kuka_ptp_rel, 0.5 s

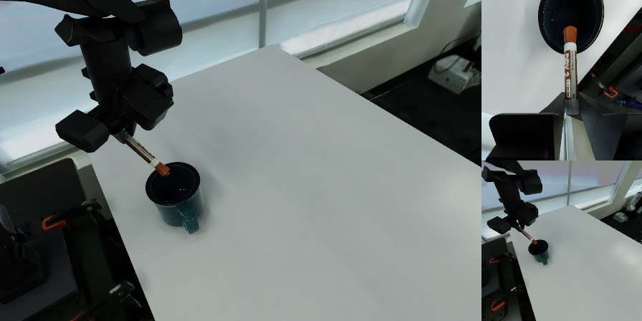R joints 9 91 75 -78 -11 69, 249 75 181, -11 17 -98, -86 -50 1, 14. Camera 223 -351 512, 35 57 -74, 83 -56 -3

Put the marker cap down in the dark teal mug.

PTP_REL {A1 -8.34, A2 6.16, A3 -2.13, A4 2.63, A5 -5.26, A6 -9.57}
GRIP(7.4)
